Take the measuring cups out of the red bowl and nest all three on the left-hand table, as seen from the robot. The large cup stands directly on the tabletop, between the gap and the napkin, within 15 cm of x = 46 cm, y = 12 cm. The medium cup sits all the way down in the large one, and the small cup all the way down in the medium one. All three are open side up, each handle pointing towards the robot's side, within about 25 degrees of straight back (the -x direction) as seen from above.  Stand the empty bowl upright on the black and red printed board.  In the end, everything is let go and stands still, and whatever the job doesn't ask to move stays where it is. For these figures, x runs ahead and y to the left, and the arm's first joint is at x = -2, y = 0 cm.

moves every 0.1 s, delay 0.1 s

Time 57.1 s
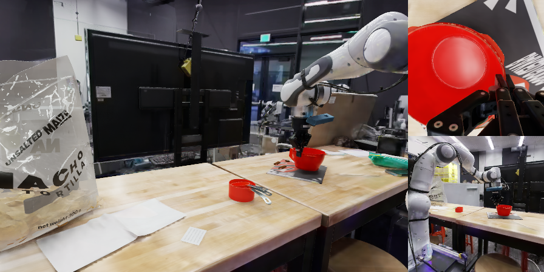C510 R607566504508600505417509445004e615473385

R497512511
R497510510
R498507509
R498505509
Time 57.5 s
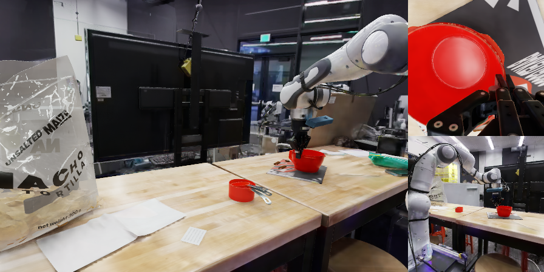C510 R607568505508600505417509445004e615473386

R498503508
R497503508
R497503508
R497503508
R497502507
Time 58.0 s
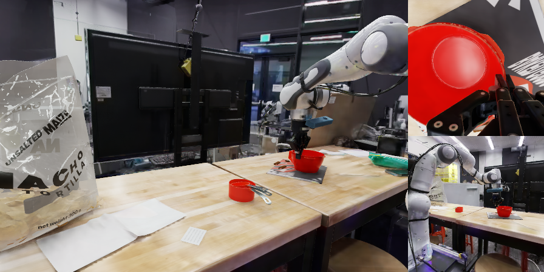C510 R607568506508600505417510444004e615474387

R498501506
R498501503
hold
hold
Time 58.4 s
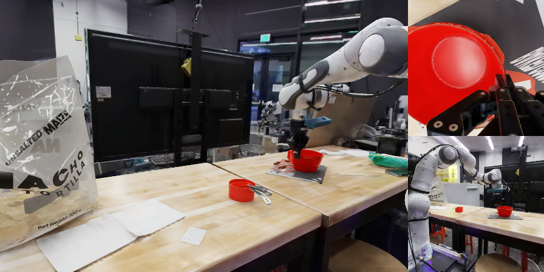C510 R607568508508600505418510444004e615474388

R500501498
R500501498
R500501498
R500501498
R500501498
R500501498
R500501498
R500501498
R500501498499500500528
R500500498499500500528
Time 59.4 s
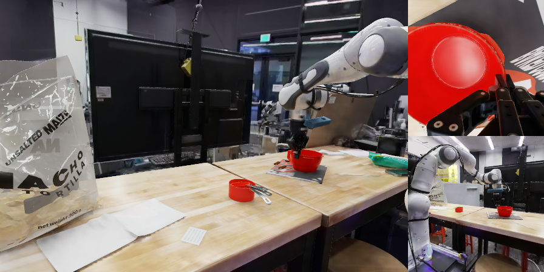C510 R607569508508600505418509444006e615475388

R500500498499500500526
R500498500500500500516
R501496501501500500506
R501496501
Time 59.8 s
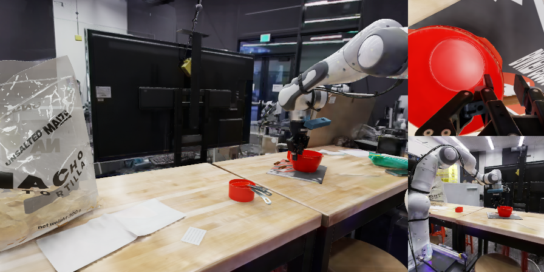C510 R606569507508600504418509444032e614475388

R501497500
R501498500
R501498499
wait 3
R499486498
R498473498
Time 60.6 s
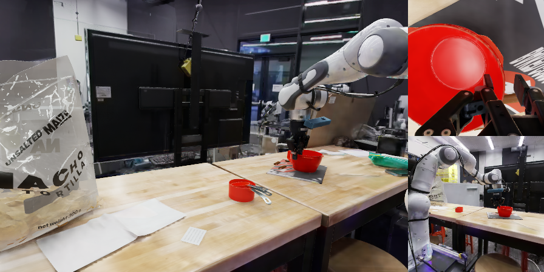C510 R606568507508600505418509444032e615474388

R498456497
R497445496
R498439497
R498438498
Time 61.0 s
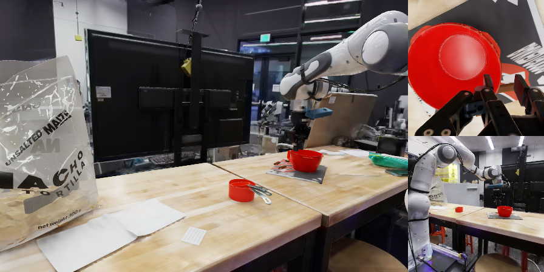C510 R607554507508600505417509444032e615473385

R498458499
R498478500
R497496501
R497504501
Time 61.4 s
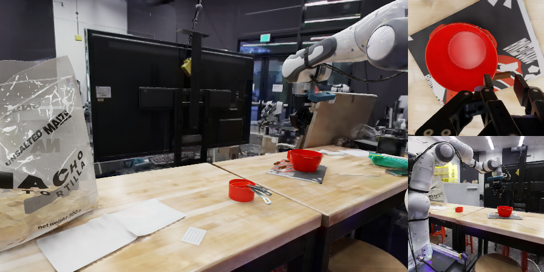C510 R607542506508600506418510444032e616472383

R497505502
R498505502
R498503503
R499501503
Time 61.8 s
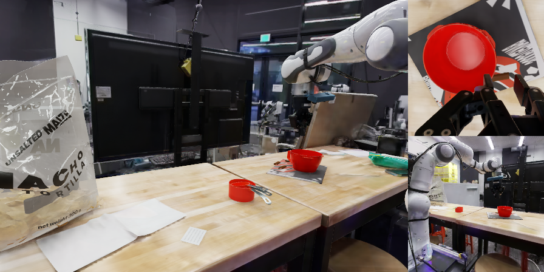C510 R606544506508600505418509444032e615472384

R500499502
R501499501
hold
hold
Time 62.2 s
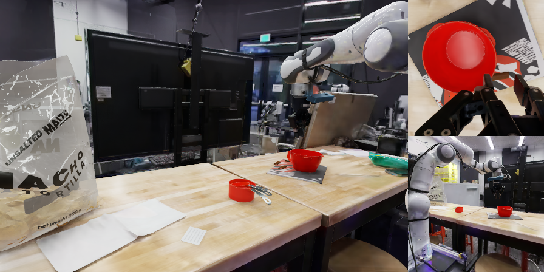C510 R606544507508600505418509444032e615472385

hold
hold
hold
hold
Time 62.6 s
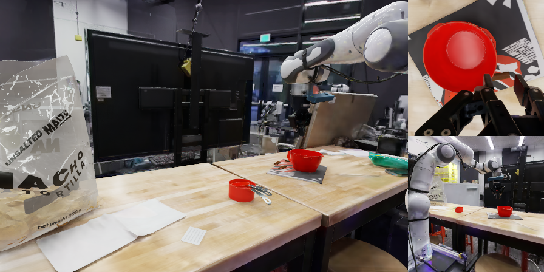C510 R606544507508600505418509444032e615472385

hold
hold
hold
hold
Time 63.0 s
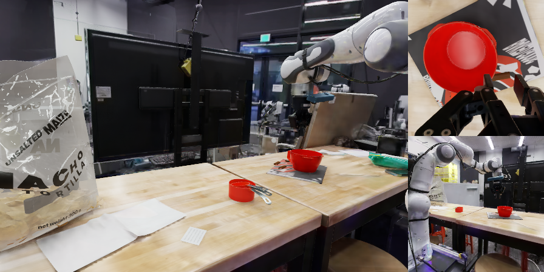C510 R606544507508600505418509444032e615472385

hold
hold
hold
hold
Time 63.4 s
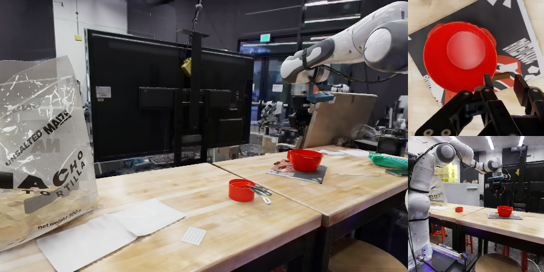C510 R606544507508600505418509444032e615472384

done
